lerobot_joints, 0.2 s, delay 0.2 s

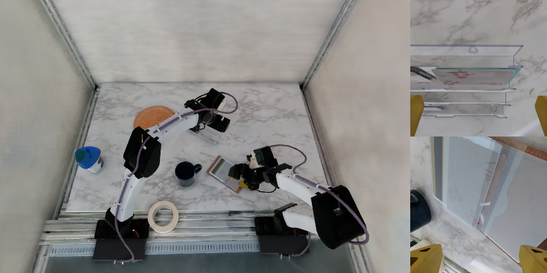R joints 22 69 22 -17 -33 46, 185 -139 43, 16 63 -76, -26 -72 -64, 63. L joints -41 129 113 -42 -5 -8, 434 -57 120, 45 -28 -85, -53 -85 1, 93. Camera -160 16 970, 51 -3 -86, -2 -100 2
{"right_j1.pos": 21.9, "right_j2.pos": 69.2, "right_j3.pos": 22.3, "right_j4.pos": -17.3, "right_j5.pos": -32.7, "right_j6.pos": 45.8, "right_grip.pos": 68, "left_j1.pos": -40.6, "left_j2.pos": 128.6, "left_j3.pos": 113.1, "left_j4.pos": -42.3, "left_j5.pos": -5.3, "left_j6.pos": -8.0, "left_grip.pos": 100}

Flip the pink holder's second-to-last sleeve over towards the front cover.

{"right_j1.pos": 27.1, "right_j2.pos": 73.6, "right_j3.pos": 20.9, "right_j4.pos": -1.4, "right_j5.pos": -23.8, "right_j6.pos": 60.3, "right_grip.pos": 69, "left_j1.pos": -40.6, "left_j2.pos": 128.6, "left_j3.pos": 113.1, "left_j4.pos": -42.3, "left_j5.pos": -5.3, "left_j6.pos": -8.0, "left_grip.pos": 100}
